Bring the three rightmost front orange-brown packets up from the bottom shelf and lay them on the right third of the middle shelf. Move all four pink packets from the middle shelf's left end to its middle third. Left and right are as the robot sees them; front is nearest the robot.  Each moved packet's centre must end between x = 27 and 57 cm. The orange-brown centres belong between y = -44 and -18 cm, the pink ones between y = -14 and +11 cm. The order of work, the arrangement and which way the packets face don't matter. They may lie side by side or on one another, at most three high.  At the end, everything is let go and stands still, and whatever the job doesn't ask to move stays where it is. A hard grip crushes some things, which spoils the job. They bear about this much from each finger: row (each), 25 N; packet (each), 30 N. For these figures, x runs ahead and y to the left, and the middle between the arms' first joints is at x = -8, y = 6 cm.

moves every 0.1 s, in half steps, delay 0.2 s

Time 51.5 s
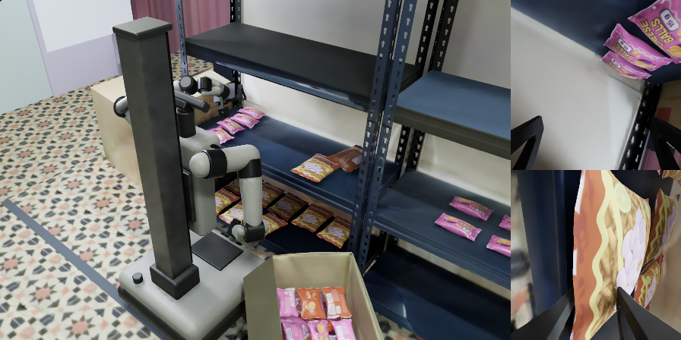C535 R502856638547560565534420549031e491771547 L476713687550564558413537534089e364708664

R500500500500500500494
R500500500500500500494
R499502498500502500494
R499502498500502500494
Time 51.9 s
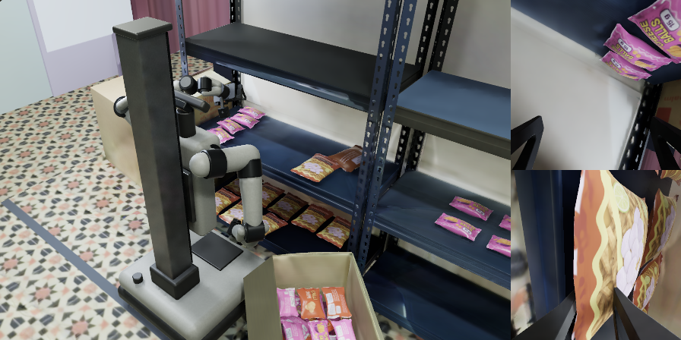C535 R503855638547559565534419549025e491771547 L476713687550564558413537534089e364708664

R500504497497500500495
R500504494497500500495
R499504496498500501507
R499504498
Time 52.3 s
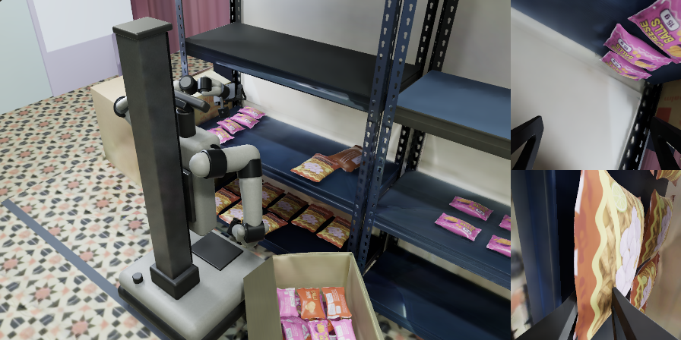C535 R503855639548559566533419548023e491771547 L476713687550564558413537534089e364708664

R497504497
R497504497
R497504497
R497504497
R497504497
R497504497
R502474493503498500500
R505446490506496498500
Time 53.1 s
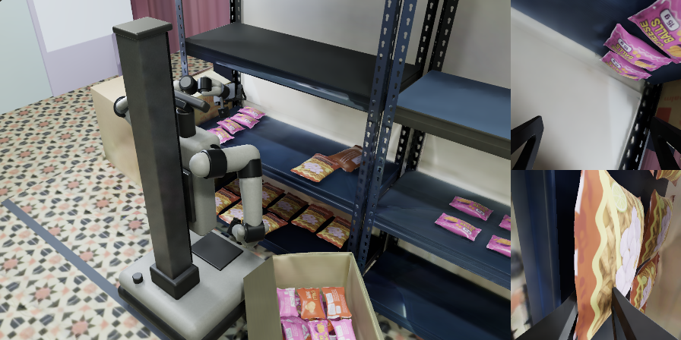C535 R503855639548559566533419548023e492771546 L476713687550564558413537534089e364708664

R514420474504490499500
R527404461504488502507
R550400435497484508500e586398416
R557410410486482515500e592366417
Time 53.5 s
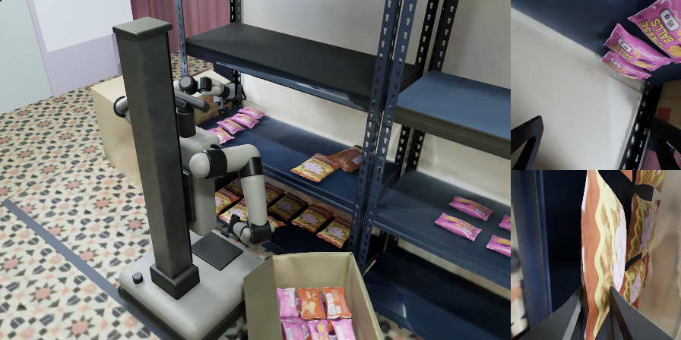C535 R502844635542558570533419548020e498764539 L476713687550564558413537534089e364708664

R556414400483480517507
R558414399482478519500
R557406407485480519500
R560402410486484515507
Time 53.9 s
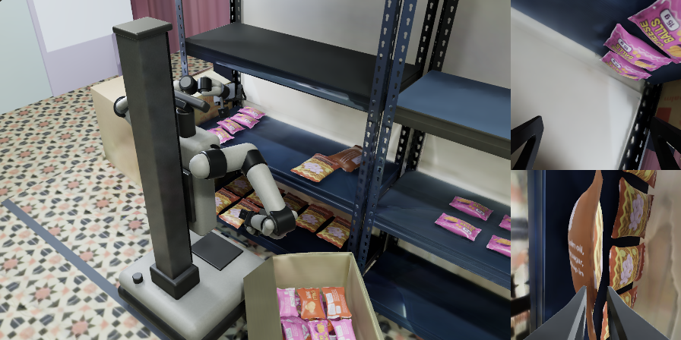C535 R510826618524569569537428559016e515738525 L476713687550564558413537534089e364708664

R549394417488486513500
R500500500500500500500
R500500500500500500507
R467494502503498516500
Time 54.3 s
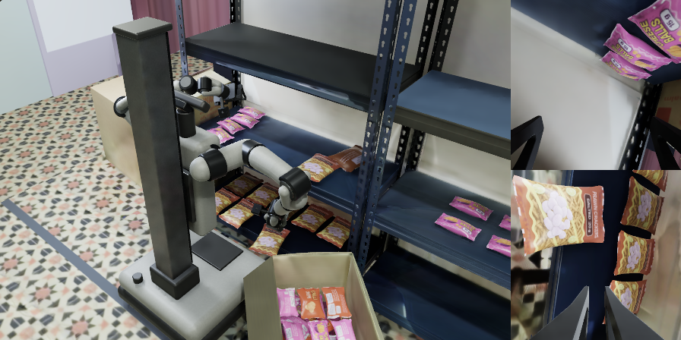C535 R518811602507577563539440570013e523704523 L476713687550564558413537534089e364708664

R518474487
R520492504502500493508
R498496504
R498496504
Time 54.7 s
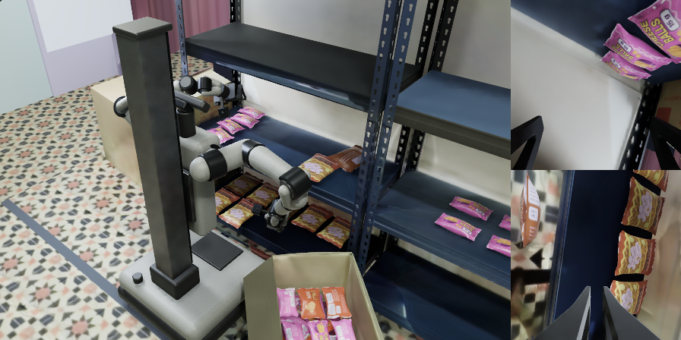C535 R518811602506578563539440570010e523703523 L476713687550564558413537534089e364708664

hold
hold
hold
R500498503
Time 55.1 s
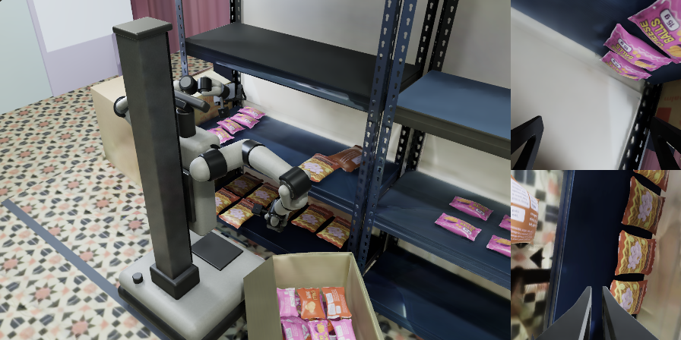C535 R518811602507578563539440570009e523703523 L476713687550564558413537534089e364708664

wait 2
L500500500e500500500
L500504506498498501500e501498502
L501510510494498502500e503494503
L500514516493496504500e502490506
L499514520490496504500e502488506
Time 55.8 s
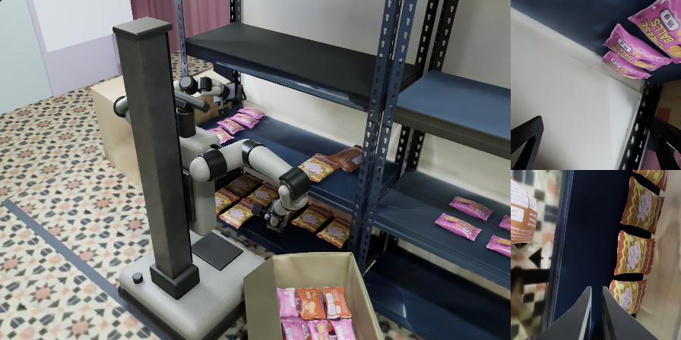C535 R518811602507577563539440570009e523703523 L476713688550564558413537534089e364708664

L497514521489494502500e504484507
L497518521487494503500e504484507
L499514520487494503500e505480509
L498514523484492503500e505478509
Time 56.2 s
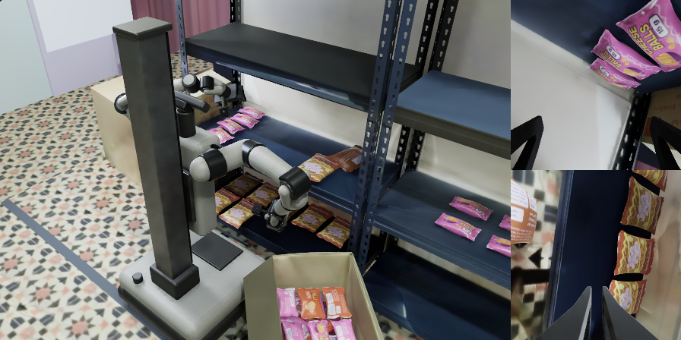C535 R518811602507577563539440570009e523703523 L476718693544571555410535526089e365705665

L497516521481492503500e504478507
L496514517480492502500e504476507
L493512517480490502500e502476506
L495508512479492500500e501474504
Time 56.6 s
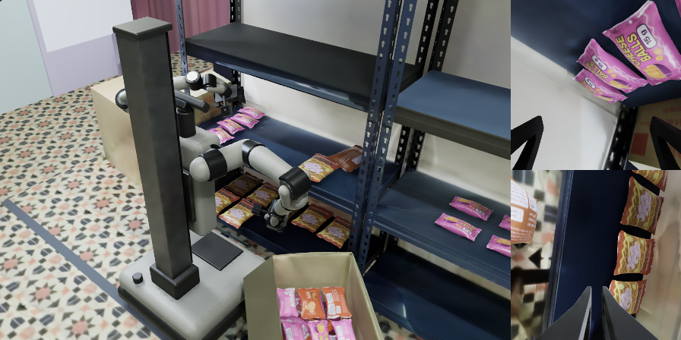C535 R518810602507577563539440570009e523703523 L475723698538580547407534516089e366701667

L495508507479492500500e501474504
L494506500479492500500e501474502
L496504493480492499500e500474500
L498504491479492497500e500476500
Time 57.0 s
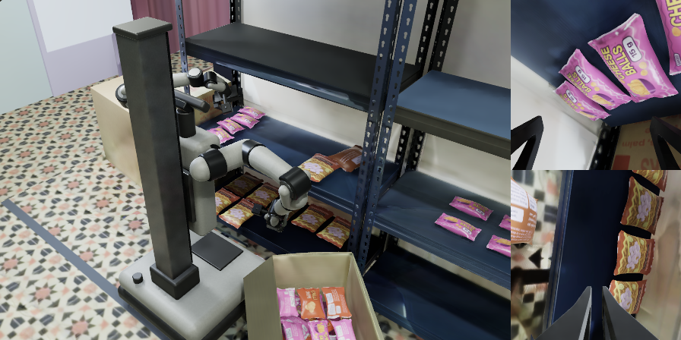C535 R518810602507577563539440570009e523703523 L472728701532588536406533504089e367696668

L500500484479494497500e502476499
L498498483479494497500e500476497
L499500477480494499500e500478497
L503492476485496498500e502480496
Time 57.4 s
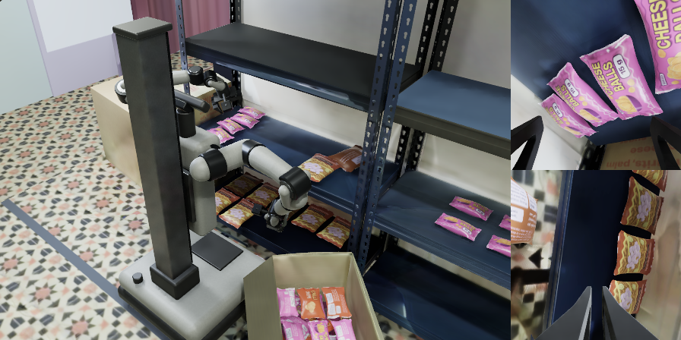C535 R518810602507577563539440570009e523703523 L470731699529593522406532492089e366691668

L502494475485496498500e500480494
L497504476482496500500e499484496
L503494476487500498500e499488496
L503492479490498498500e499486496
